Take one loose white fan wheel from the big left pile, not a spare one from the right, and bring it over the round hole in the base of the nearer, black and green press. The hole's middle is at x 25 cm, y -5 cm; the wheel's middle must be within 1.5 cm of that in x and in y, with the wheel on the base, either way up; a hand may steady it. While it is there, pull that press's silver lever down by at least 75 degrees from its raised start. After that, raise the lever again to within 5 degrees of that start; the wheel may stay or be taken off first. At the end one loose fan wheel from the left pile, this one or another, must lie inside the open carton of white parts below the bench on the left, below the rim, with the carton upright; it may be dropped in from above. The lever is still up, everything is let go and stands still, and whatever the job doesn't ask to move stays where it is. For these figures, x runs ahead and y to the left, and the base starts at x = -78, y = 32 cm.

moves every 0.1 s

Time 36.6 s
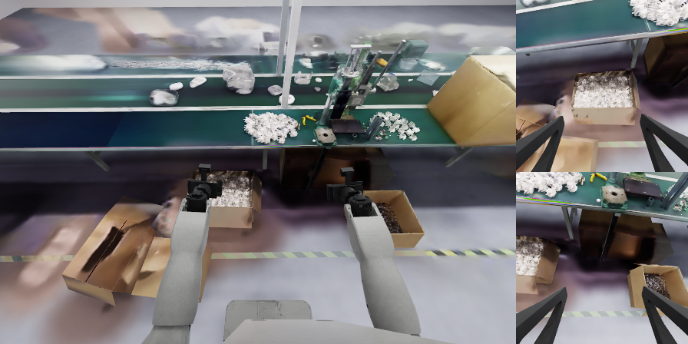C556 R587688354508563577599486501089e577656203 L443687358493563577599513499089e450656207 E500555

B504498497
B508495496
R498501500 B513493494
B516491494
B517490494
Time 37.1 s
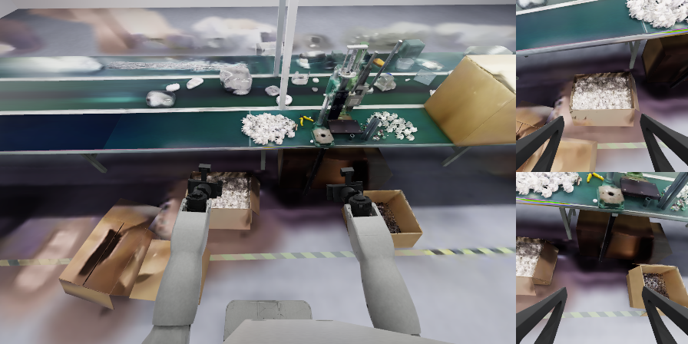C556 R590684362508563577599486502089e581652211 L446684364492563577599513500089e455652214 E500555

B517489494
B517489494
B517489493
B517490493
B517490494
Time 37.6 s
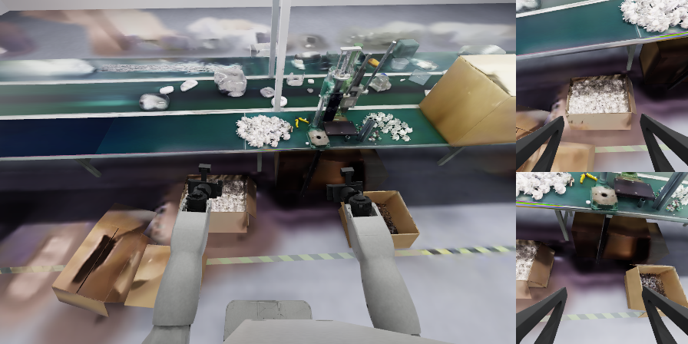C556 R591682357509563577599486500089e579650206 L447682362493563577599513498089e453650211 E500555

B517490494
B517490494
B517490494
B517489493
B517489493
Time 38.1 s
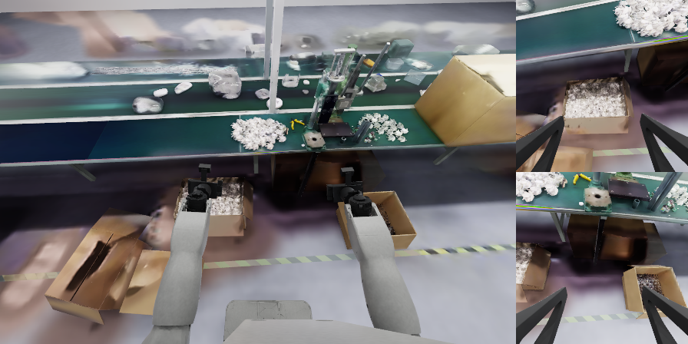C556 R590684359509563577599486501089e580652208 L447684363493563577599513499089e454652212 E500555

B517489493
B517490494
B517490494
B517490494
B517490494
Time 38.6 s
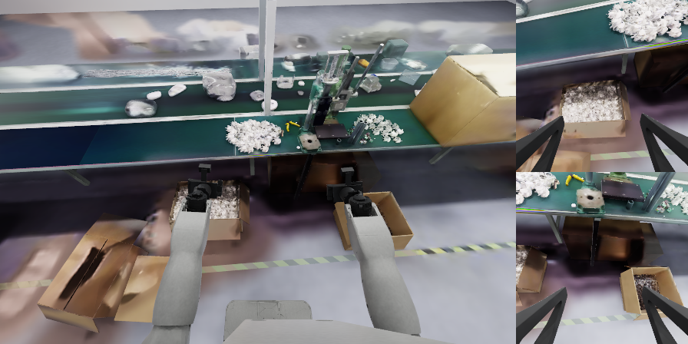C556 R590685359508563577599486501089e580652209 L446684363493563577599513499089e454652213 E500555

B518490493
B518490493
B518490494
B517489494
B517489494
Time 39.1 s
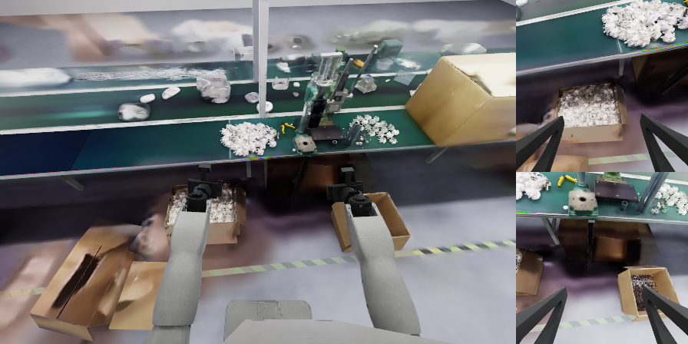C556 R589685358509563577599486501089e578653208 L446684363493563577599513499089e452653212 E500555

B517489494
B517490493
B517490493
B517490494
B517490494
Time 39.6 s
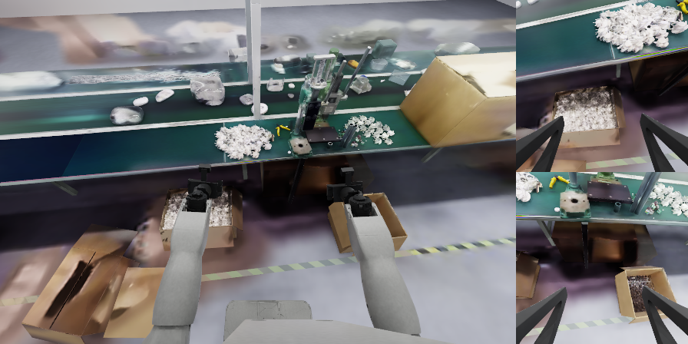C555 R590684360509563577599486501089e579652209 L447684364493563577599513499089e453652214 E500555

B517490494
B517490494
B517490493
B517490493
B517490493
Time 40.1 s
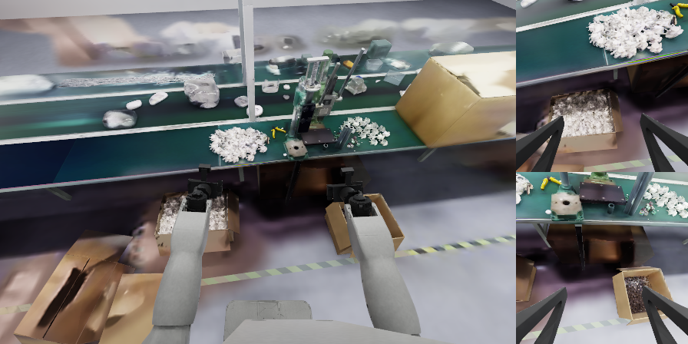C556 R590681358509563577599486500089e578648208 L446680364494563577599513498089e452648213 E500555

B517490494
B517489494
B517489494
B518489494
B518490494
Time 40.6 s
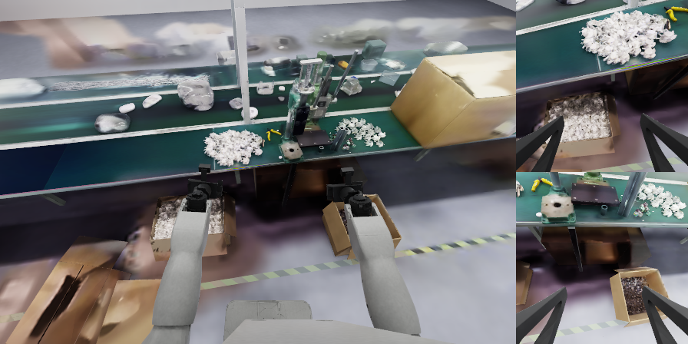C555 R588683360509563577599486501089e578650210 L445682365493563577599513499089e452650214 E500555

B518490494
B517490493
B517490493
B517490493
B517490494
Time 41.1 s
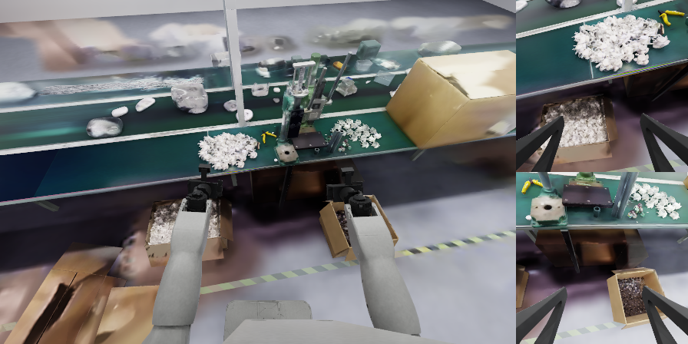C555 R587683360509563577599486500089e575651210 L443683365493563577599513498089e449651214 E500555

B517490494
B517490494
B517490494
B517490494
B517490494
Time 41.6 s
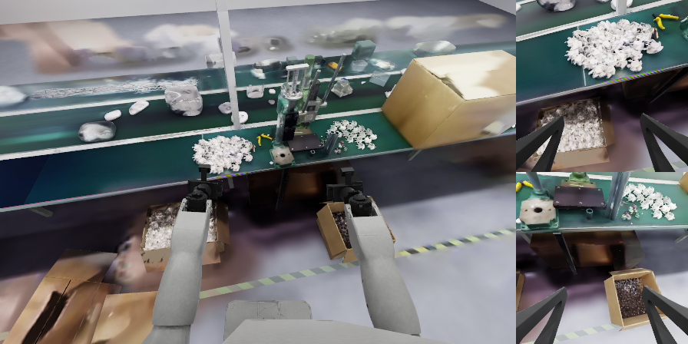C556 R592684361508563577599486502089e583651210 L449683364492563577599513500089e457651213 E500555

B517490493
B517490493
B518489493
B518489494
B518489494
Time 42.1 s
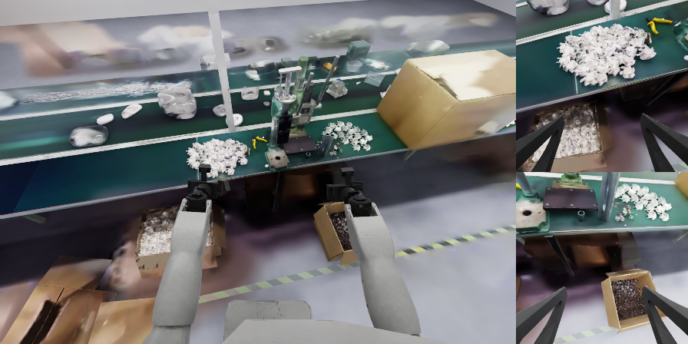C556 R591685360508563577599486501089e581653209 L447684364493563577599513499089e455653213 E500555

B517490494
B517490494
B517490493
B517490494
B517490494
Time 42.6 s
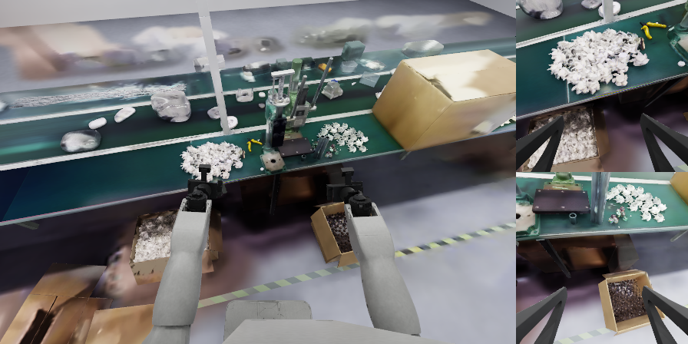C556 R591682359508563577599486501089e581650208 L448682363493563577599513499089e455650212 E500555

B517490494
B517490494
B517490493
B518490493
B518490493
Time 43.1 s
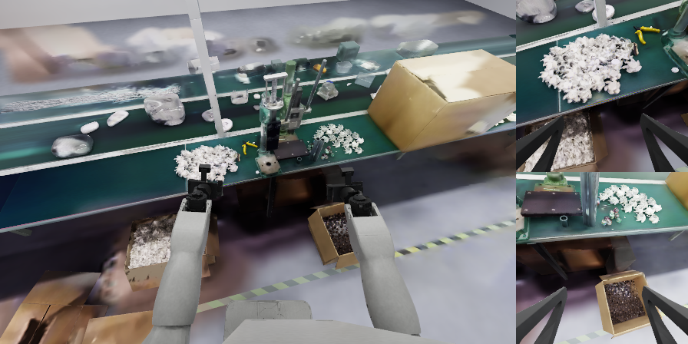C555 R591687358507563577599486502089e582655208 L447686361492563577599513500089e456655210 E500555

B518490494
B517490494
B517490494
B517490494
B517490493
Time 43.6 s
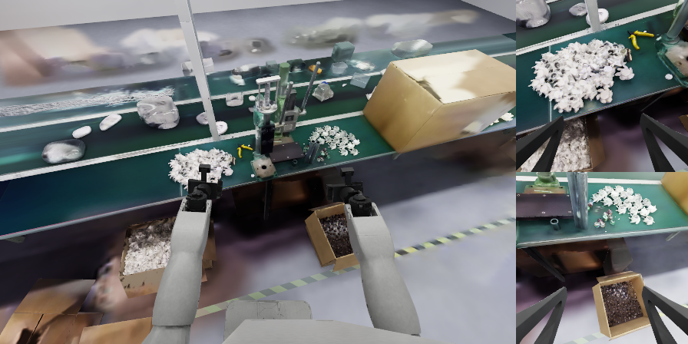C556 R586687358508563577599486501089e577655207 L443687361493563577599513499089e451655210 E500555

B517490493
B517490493
B517490494
B517490494
B518490494
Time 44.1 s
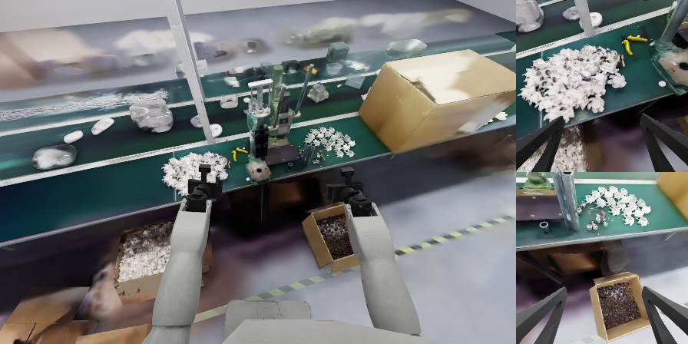C556 R588684359509563577599486500089e577651208 L445683364494563577599513498089e451651213 E500555

B518490494
B518490494
B513492496
B509495497
B505497499
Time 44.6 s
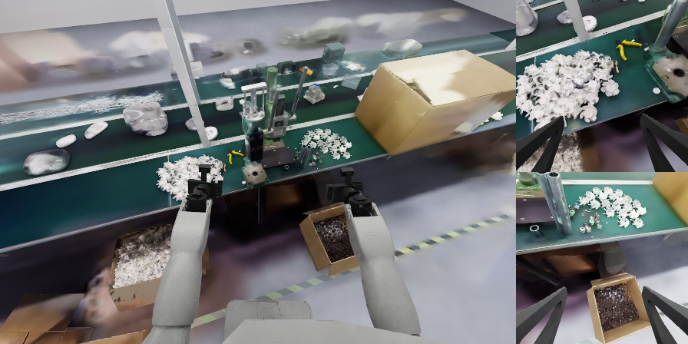C556 R587685358508563577599486501089e577653208 L444684362493563577599513499089e452653211 E500555

hold
hold
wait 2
R491489504502499501500 L497513500504493500494
R482479508504497502500 L493525501508486500494
R476472511505496502493 L497536499508483498491
